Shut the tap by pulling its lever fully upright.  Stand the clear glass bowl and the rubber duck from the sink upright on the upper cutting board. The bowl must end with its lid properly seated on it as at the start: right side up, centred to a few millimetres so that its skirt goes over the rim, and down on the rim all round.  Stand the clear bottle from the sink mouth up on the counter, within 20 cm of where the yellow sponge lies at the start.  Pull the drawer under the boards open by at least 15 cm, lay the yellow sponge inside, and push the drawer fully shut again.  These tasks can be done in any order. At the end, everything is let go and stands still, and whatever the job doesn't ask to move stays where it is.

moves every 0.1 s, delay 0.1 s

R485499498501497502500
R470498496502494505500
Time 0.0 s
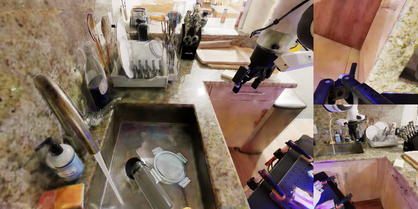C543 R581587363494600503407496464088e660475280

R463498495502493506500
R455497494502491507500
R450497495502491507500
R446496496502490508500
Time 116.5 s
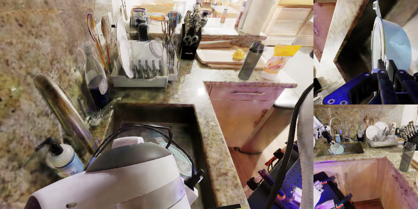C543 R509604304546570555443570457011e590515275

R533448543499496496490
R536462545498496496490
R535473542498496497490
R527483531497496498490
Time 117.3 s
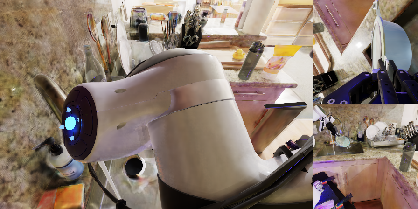C543 R522585327546567558447573457011e602498281

R523491533497496499490
R523494535497495499490
R525495539498495499490
R522496533498496499490
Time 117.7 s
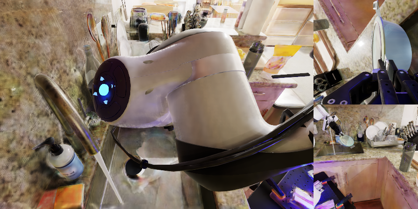C543 R528583338546566559448574457011e606494284

R523497533498496499490
R524498534498495500490
R525499538498495500490
R522499531498495500490
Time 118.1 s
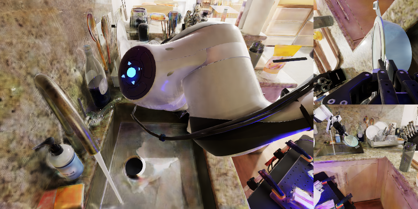C543 R534583349546565560450575457011e610490287

R524499532498495499490
R524499533498495499490
R525499537498495499490
R521499531498496500490
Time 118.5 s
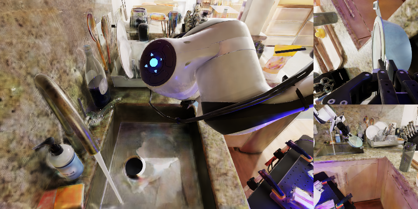C543 R540583358546564561451576457011e614488290

R522500533498496500490
R523500534499495499490
R525500538499495499490
R521500531499495499490
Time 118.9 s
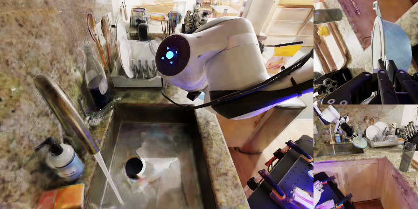C543 R547584370545563563453577457011e617486293

R521500532498496499490
R522500533499495499490
R523501537499495499490
R520500531499496500490
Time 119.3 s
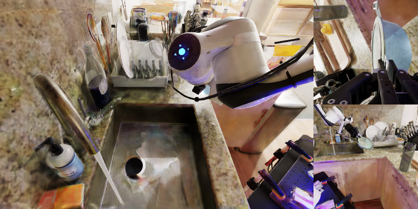C543 R553584379545561565455578457011e619485295

R521501532499496500490
R521500533499496500490
R523501537499495499490
R519500531499496499490
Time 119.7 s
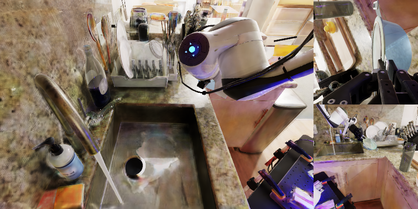C543 R560586391545560567457580458011e621485298

R520500533499496499490
R520500534500496499490e512496514
R522501538500495499490
R518501532500496500490
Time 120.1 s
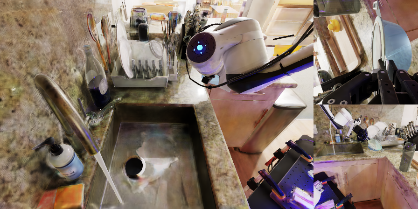C543 R566586400545558568459581458011e622484300

R518501533500496500490
R517501533500496499490
R518501537500495499490
R516502532500496499490
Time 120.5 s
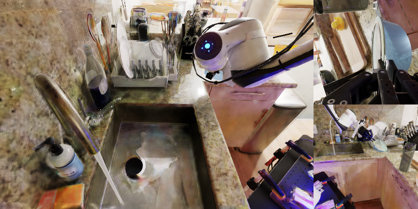C543 R573587411544556570460582459011e623485304

R517503536500496498490
R517504538501496498490
R517505543501496498490
R513504537501497498490
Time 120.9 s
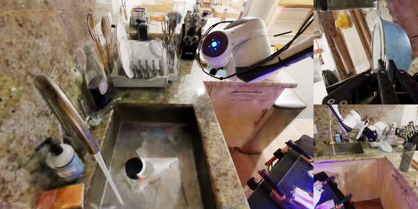C543 R579588421543554572462583460011e623485307

R513503540501497498490
R511502543502497498490
R512501549503496498490
R509501543503497498490
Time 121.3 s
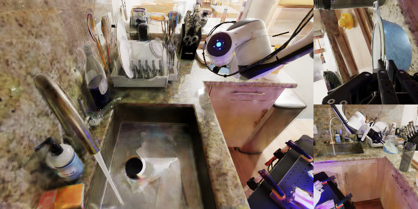C543 R585589430543553573464584460011e622487310

R509501545503497498490
R508502547503497498490
R509502552503496498490
R507501546503497498490
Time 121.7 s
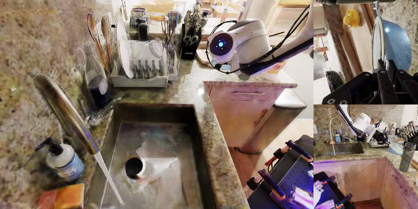C543 R590590440542550575466586462011e620489314

R507501548503497498490
R506501550504497498490
R506502554504496498490
R504501548504497498490
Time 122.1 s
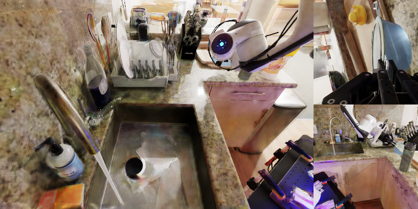C543 R594591451542547577469588464011e617493319

R503502550504497498490
R501502552504497498490
R500502557505496498490
R500501550504496498490
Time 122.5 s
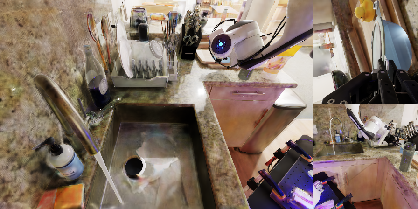C543 R597592463542544579471589466011e614499325

R499501552504497498490
R498501554504497498490
R496501559504497498490
R495502551503497498490
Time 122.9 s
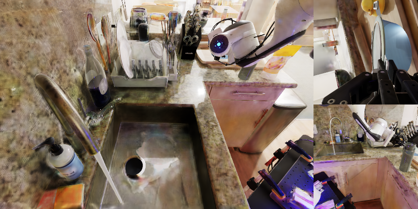C543 R599592477542540582473591469011e612506332

R496509551501497499490
R495514548
R495517546
R495517542
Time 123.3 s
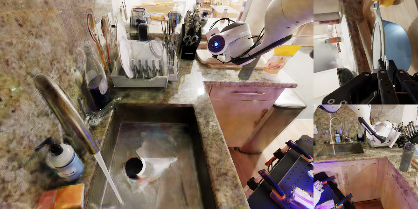C543 R600594487541537583475592471011e611513338

R495514534
R494514526
R494515519
R494515514
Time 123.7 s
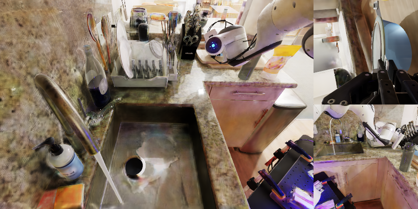C543 R600598494541537583476593471011e611520344

R495514511
R496513510
R496512510
R497512510
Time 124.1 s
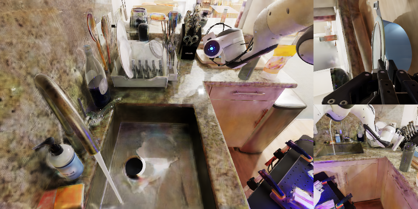C543 R600602495541537583477593470011e611523345

R497511510
R498509510500500503490
R498507509500500503490
R498504509500500504490
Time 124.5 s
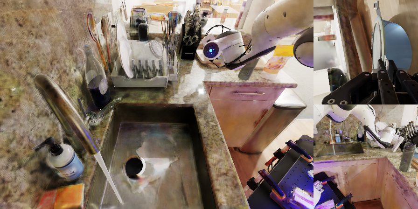C543 R599604495541537584478593470011e610525346

R498504508500500503490
R498504508500500503490
R498504508500500503490
R499504507500500503490
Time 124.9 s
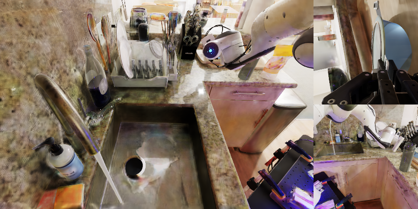C543 R599604496541536584477593471011e611526347

R499504505
R499504502
R499504500
R499504498
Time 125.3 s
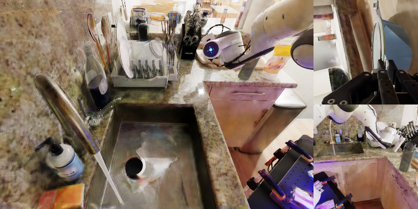C543 R599604498540537584476593471011e611527348

R499504498
R499504497
R499504497
R499504497
R499504497
R499504497
R499504497
R499504498499500501516
R499504498499500501516
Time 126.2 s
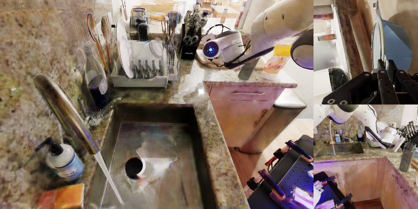C543 R599604498540537584476593471011e611527348

R499504498499500501516
R502501499500500499507
R504497500
R504497500
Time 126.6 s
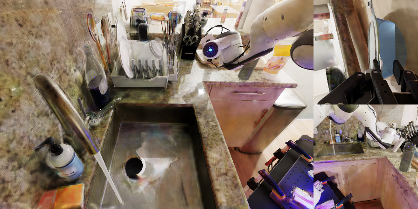C543 R598606497539538584474592470027e611527348

R504497500
R504497500
R503497500
R503497500
R502497500
R496491489
R490484477
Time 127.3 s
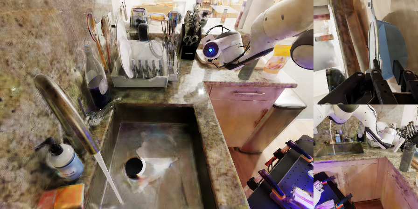C543 R599606497540538584475592470027e611527347

R483470463500500499513
R478456450500501500513
R480448449501501501540
R486445451500502501540
